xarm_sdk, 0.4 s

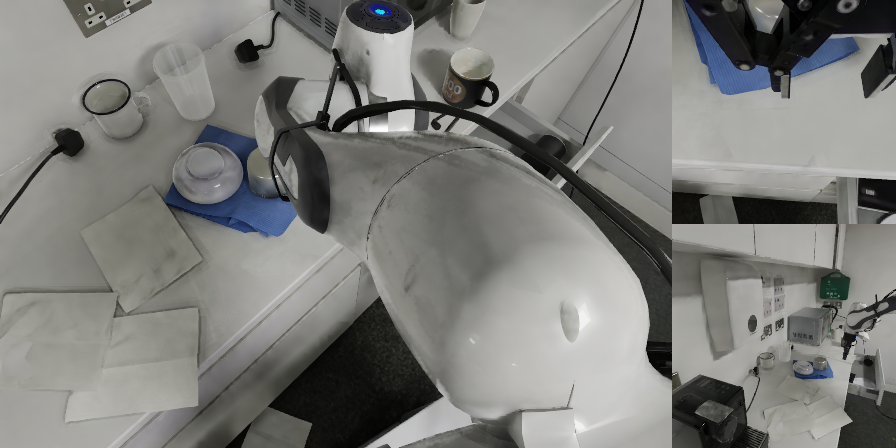R 529 -172 96, 7 9 -99, 34 -94 -6, 59. Camera 173 38 741, 40 -23 -89, -49 -87 0
arm.set_servo_cartesian([529.5, -171.9, 95.7, -176.6, -5.5, 19.3])
arm.set_gripper_position(573)

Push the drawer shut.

arm.set_servo_cartesian([477.0, -221.2, 78.3, -177.6, -9.4, 18.5])
arm.set_gripper_position(580)
